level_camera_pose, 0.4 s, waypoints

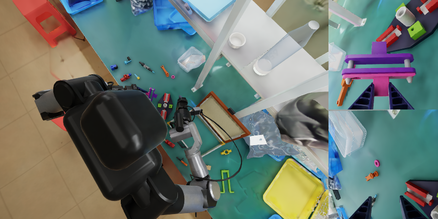R 91 900 276, 7 64 76, -10 77 -64, 36. L -121 971 335, 90 42 9, -26 71 -65, 19. Camera 1044, 0 97 23, 100 0 0
R523725319507564576490577436036 L470743334590542509474571435019

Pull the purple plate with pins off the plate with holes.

R486737322481563575474571434036 L470743334590542509474571435000
